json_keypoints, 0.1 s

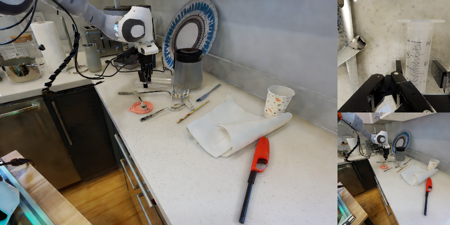R 702 -25 18, 0 0 -100, 94 34 0, 47. Camera 74 -609 414, 67 48 -56, 57 -82 -2
{"arm": {"points": [702.0, -25.6, 138.4, 670.0, -36.3, 18.4, 733.3, -13.7, 18.3]}}

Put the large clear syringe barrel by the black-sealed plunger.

{"arm": {"points": [700.6, -26.2, 158.8, 668.7, -37.0, 38.8, 731.5, -14.5, 38.7]}}
